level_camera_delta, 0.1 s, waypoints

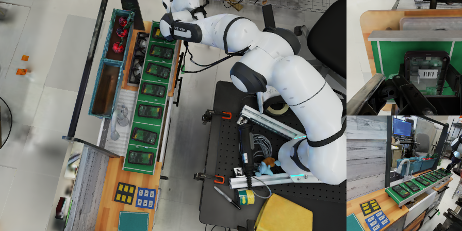R -19 1206 717, -23 97 5, -16 1 -99, 59. Camera 1291, 0 97 25, 100 0 0

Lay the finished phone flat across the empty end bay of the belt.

R501508505498500500460
